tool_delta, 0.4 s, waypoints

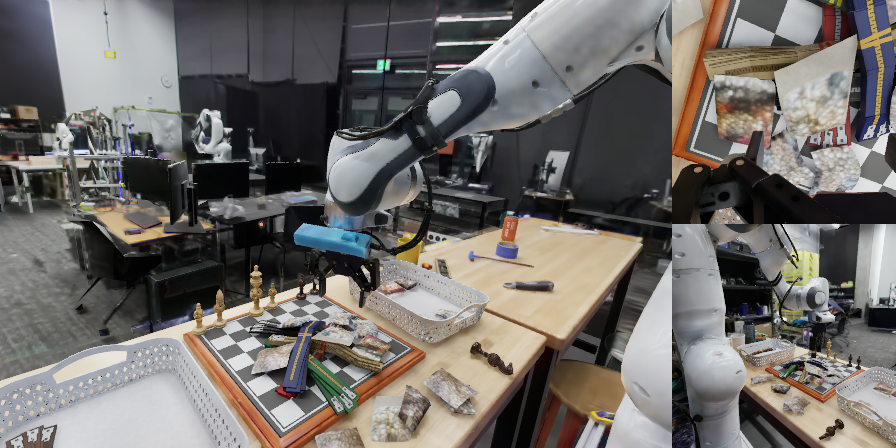R 31 320 615, 1 100 -1, -90 1 43, 84. Camera 443, 1 24 97, 100 -6 0

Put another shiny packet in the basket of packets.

R490499555488501481491
